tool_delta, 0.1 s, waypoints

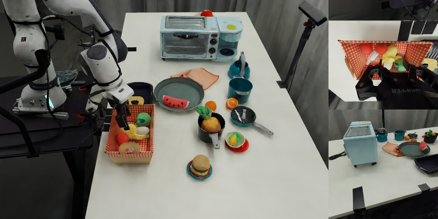R -150 822 797, 20 98 2, -1 -2 100, 75. Camera 924, 0 69 73, 100 0 0

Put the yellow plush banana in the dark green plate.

R502495536502503495501
